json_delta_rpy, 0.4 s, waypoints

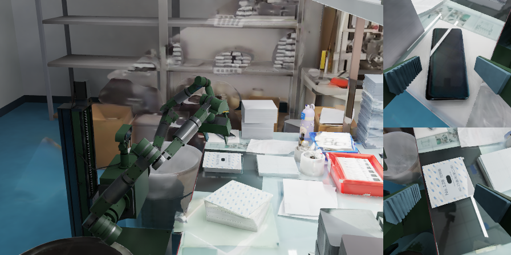R 512 15 160, 15 56 -82, 97 -26 0, 86. L 507 510 49, 35 -57 -74, -85 -52 0, 86. Base. Camera 608 -1780 873, -11 93 -34, 99 12 0

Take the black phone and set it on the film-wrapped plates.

{"right": {"position": {"x": 0.0, "y": 0.2, "z": -0.1}}, "left": {"position": {"x": -3.5, "y": 6.2, "z": 16.8}}}
